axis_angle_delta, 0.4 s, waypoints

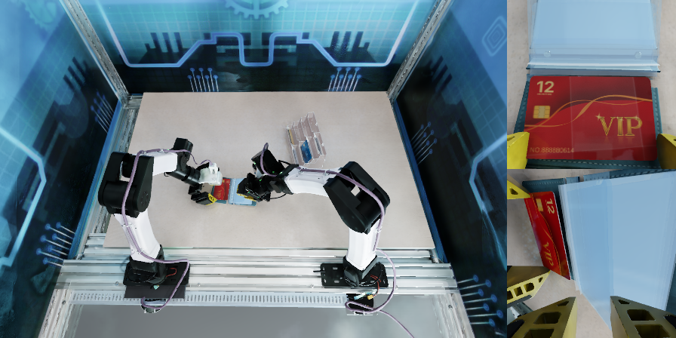R 261 44 40, 5 65 -76, -12 -75 -65, 22. L 297 147 14, -4 -65 -76, -100 8 -1, 84. Camera -159 -6 953, 50 1 -87, 1 -100 -1

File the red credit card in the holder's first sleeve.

right position: 0.7 0.9 1.4; rotation: 0.69 -0.72 -0.04 2.2; gripper: 2.2
left position: -0.1 0.2 -0.4; rotation: 0.94 0.31 -0.10 1.6; gripper: 7.4
